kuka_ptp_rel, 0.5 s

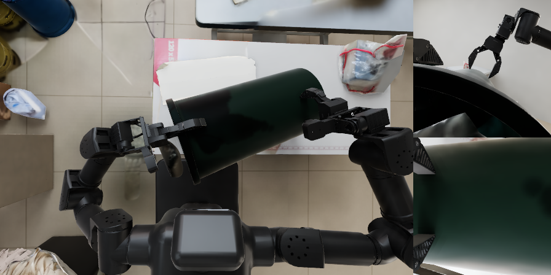R joints -72 -96 58 -124 -9 11 85, 404 -382 1011, 23 8 -97, 92 32 24, 89. L joints -10 44 -10 -133 -8 -20 -48, 338 -2 1070, 26 -96 -13, -28 5 -96, 23. Camera 296 21 1754, 0 -6 -100, 1 -100 6

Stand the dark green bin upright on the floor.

R: PTP_REL {A1 -0.10, A2 -0.41, A3 0.27, A4 -0.40, A5 -0.05, A6 -0.08, A7 -0.56}
R: GRIP(107.8)
L: PTP_REL {A1 -0.06, A2 0.08, A3 0.00, A4 -0.02, A5 0.08, A6 0.05, A7 0.03}
L: GRIP(0.0)
